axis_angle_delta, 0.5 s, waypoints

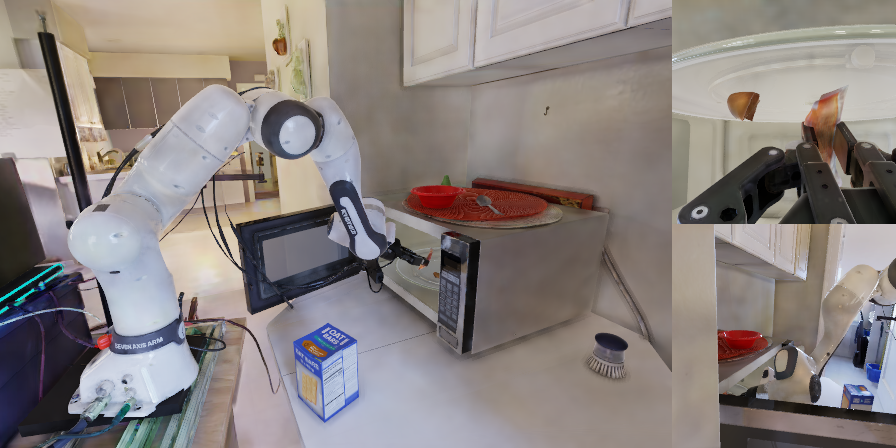R 705 328 121, 88 9 -46, -9 100 0, 20. Camera 287 -615 537, 14 95 -27, 99 -15 -4

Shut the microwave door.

position: -0.9 0.0 -1.3; rotation: -0.11 0.85 0.52 3.5; gripper: 4.0
